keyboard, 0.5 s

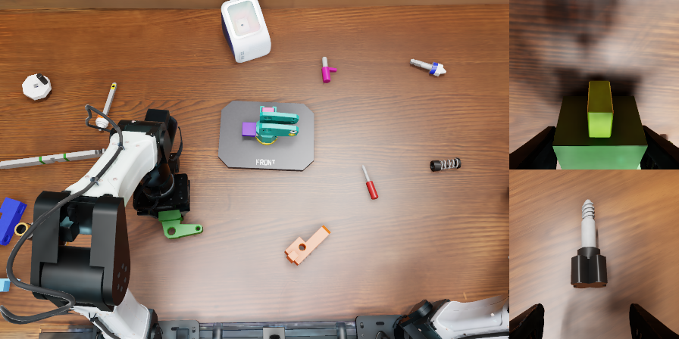R 582 834 262, 25 80 55, 91 0 -42, 56. L -174 868 194, 2 96 -27, 100 1 9, 52. Camera 896, 0 95 31, 100 0 0

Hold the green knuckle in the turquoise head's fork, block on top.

L> r11 w2 x52
